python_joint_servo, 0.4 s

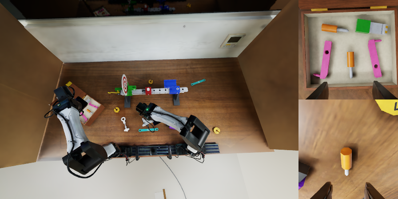R joints 53 106 71 -63 18 -58, 217 -40 70, 16 -29 -95, 91 42 2, 30. L joints 33 83 73 -56 -8 -18, 270 452 196, 25 33 -91, 80 -59 0, 40. Camera 40 22 909, 35 0 -94, -3 -100 -1
right.servo_j([0.924, 1.848, 1.240, -1.104, 0.313, -1.015])
right.gripper.move(0.030)
left.servo_j([0.573, 1.446, 1.269, -0.978, -0.142, -0.315])
left.gripper.move(0.040)

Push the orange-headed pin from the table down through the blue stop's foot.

right.servo_j([0.920, 1.888, 1.232, -1.087, 0.314, -1.019])
right.gripper.move(0.029)
